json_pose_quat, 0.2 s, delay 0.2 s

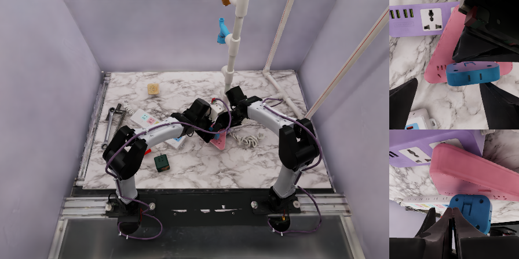R 340 -72 90, 18 34 -92, -90 -31 -29, 0. L 327 -23 90, 42 -54 -73, -79 -61 0, 87. Camera -168 40 952, 50 -1 -87, -1 -100 0
{"right": {"position": [0.340, -0.072, 0.090], "rotation": [0.195, -0.810, 0.553, 0.023], "gripper": 0.000}, "left": {"position": [0.327, -0.023, 0.090], "rotation": [0.161, 0.836, -0.408, 0.329], "gripper": 0.087}}

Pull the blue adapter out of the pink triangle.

{"left": {"position": [0.309, -0.029, 0.123], "rotation": [0.152, 0.849, -0.371, 0.344]}}
